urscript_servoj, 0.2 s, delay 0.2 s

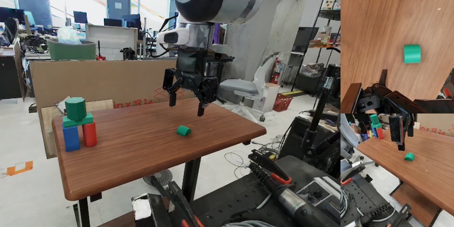R joints -17 15 18 -135 -11 149 -102, 511 12 73, 0 -2 -100, -93 -36 1, 88. Camera 115 314 275, 77 -49 -40, -51 -86 8
servoj([-0.3008, 0.2561, 0.3116, -2.3588, -0.1860, 2.6036, -1.7816])
rq_move(0)

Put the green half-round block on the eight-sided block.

servoj([-0.3074, 0.3169, 0.2987, -2.3378, -0.1974, 2.6417, -1.8171])
